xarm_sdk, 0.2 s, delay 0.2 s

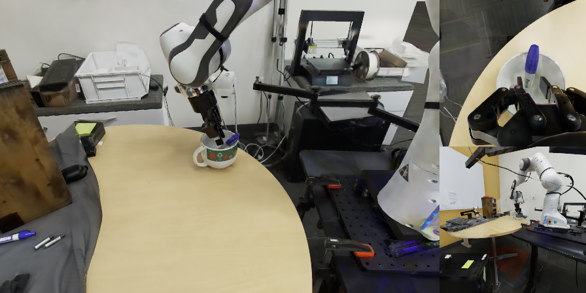R 464 -254 91, -37 4 -93, 10 99 0, 35. Camera 452 472 568, 2 -82 -57, -100 -2 0
arm.set_servo_cartesian([464.4, -254.5, 91.0, 180.0, -21.7, 174.1])
arm.set_gripper_position(343)

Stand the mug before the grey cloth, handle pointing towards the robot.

arm.set_servo_cartesian([469.9, -213.1, 120.5, 179.9, -5.5, 174.0])
arm.set_gripper_position(347)
